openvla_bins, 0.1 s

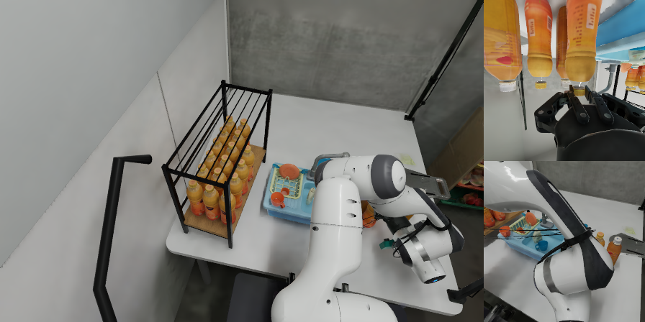R 571 156 1123, -11 -64 76, -99 10 -5, 32. Camera 1152, 0 -65 -76

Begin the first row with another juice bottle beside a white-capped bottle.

128 128 128 128 128 129 0
